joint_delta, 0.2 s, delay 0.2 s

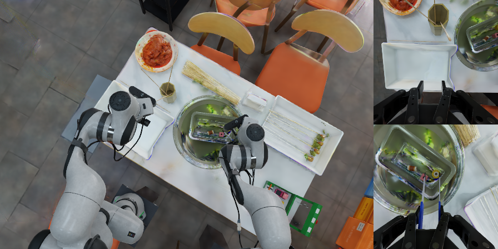R joints 6 27 21 -108 -12 131 -26, 572 -15 118, -1 0 -100, 85 -52 -1, 46. L joints 6 -21 14 -140 6 119 15, 400 431 279, -1 0 -100, 0 -100 0, 45. Camera 352 144 1475, 12 8 -99, 52 -85 0

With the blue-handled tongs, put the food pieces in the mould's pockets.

R503524496516477511528499
